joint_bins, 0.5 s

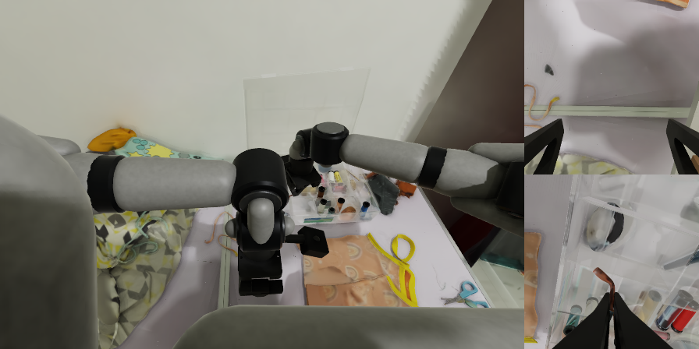R joints -46 26 -63 -97 -32 37 -79, 502 -29 92, 0 1 -100, 94 35 0, 3. L joints -52 45 -79 -140 45 87 -1, 273 63 142, 0 0 -100, -100 -7 0, 84. Torso joints 587. Base. Camera 65 61 607, 70 0 -72, 1 -100 1

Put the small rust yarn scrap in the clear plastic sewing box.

120 108 128 156 130 115 128 0 128 128 128 128 128 128 128 239 128 128 128 128
